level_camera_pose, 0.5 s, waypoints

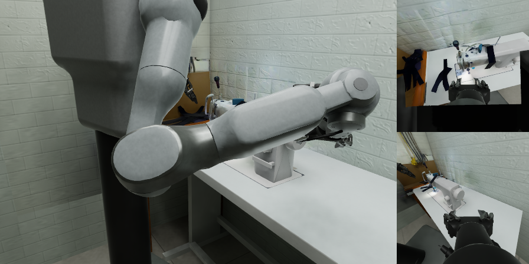R 319 276 733, 19 59 78, 97 1 -25, 89. L -19 252 1197, 49 85 18, 34 0 -94, 50. Camera 483, 0 31 95, 100 0 0
R580569433519559578597501475089 L495563549549585518534500406050

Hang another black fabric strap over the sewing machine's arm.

L491588580532594513536500407051
